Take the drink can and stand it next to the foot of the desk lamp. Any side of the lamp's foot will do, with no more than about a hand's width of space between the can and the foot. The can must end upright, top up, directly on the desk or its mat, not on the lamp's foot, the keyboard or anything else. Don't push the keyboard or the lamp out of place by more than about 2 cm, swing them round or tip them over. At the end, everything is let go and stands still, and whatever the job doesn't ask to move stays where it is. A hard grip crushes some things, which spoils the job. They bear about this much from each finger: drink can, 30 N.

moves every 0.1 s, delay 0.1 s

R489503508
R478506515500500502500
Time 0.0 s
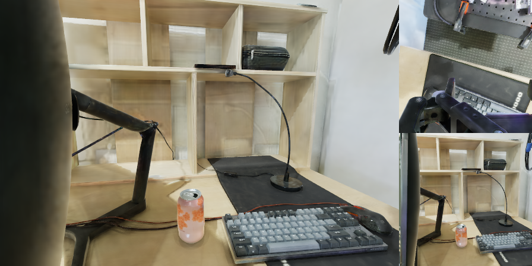C509 R584503298528596494410524464089e609419192

R456512530501501504500
R437516542501502505500
R425519549500502506500
R419522553498502506500
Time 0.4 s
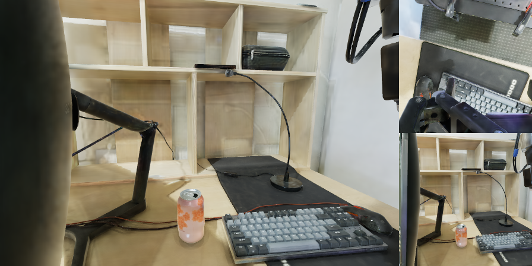C509 R574507306525597498409523465089e606415201

R417524555497503507500
R417525556497503507500
R417527556497503508500
R419528557498503507500
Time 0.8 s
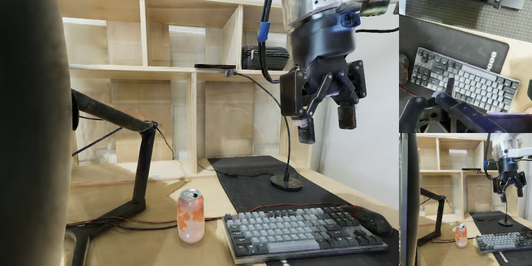C509 R552513320519598499408517465089e598408224

R421529557499503507500
R423530559499503506500
R424533558500503506500
R424536558500503506500
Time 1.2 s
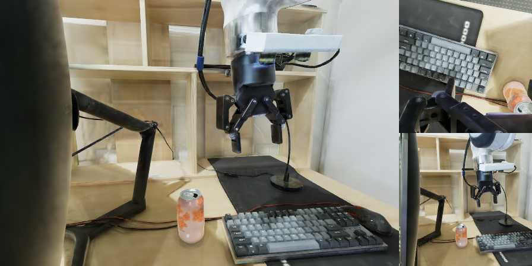C509 R530522335511599499406510467089e591409248

R425542556500503506500
R426547554500502506500
R436550547500502506500
R446551541500502505500
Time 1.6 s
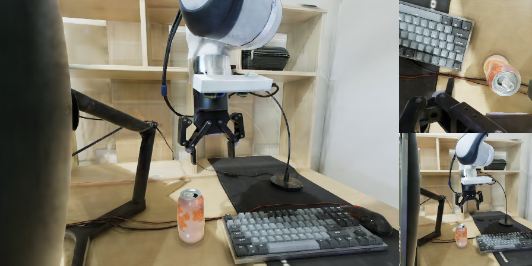C509 R510534349505600499405504468089e583417271

R463544531501502504500
R476536523501502502500
R487520516
R492507512
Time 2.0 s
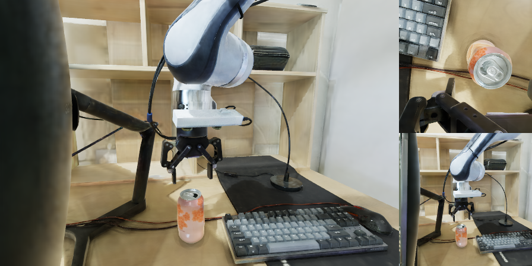C509 R500548355500600498405500469089e578427284

R495498510
R496495508503501500500
R498496507
R498497506
